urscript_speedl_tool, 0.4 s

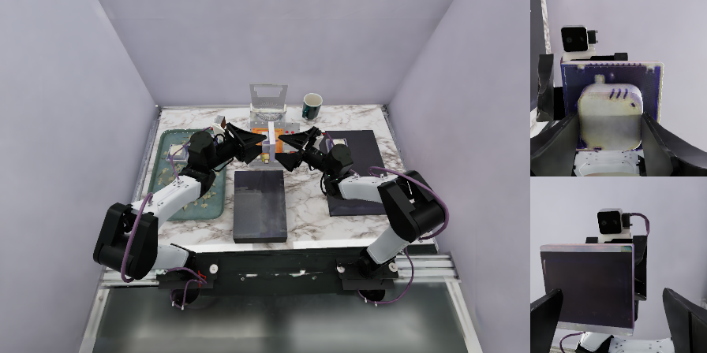R 51 599 451, -83 -14 54, -18 98 -2, 88. L -11 571 446, 80 1 60, 1 -100 1, 51. Camera 851, 0 87 49, 100 0 0

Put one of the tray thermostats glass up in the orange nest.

speedl(in_tool([-0.001, 0.000, 0.002, 0.00, 0.00, 0.00]), a=5) # right
rq_move(1) # right
speedl(in_tool([0.000, 0.000, 0.001, 0.01, 0.00, 0.00]), a=5) # left
rq_move(162) # left
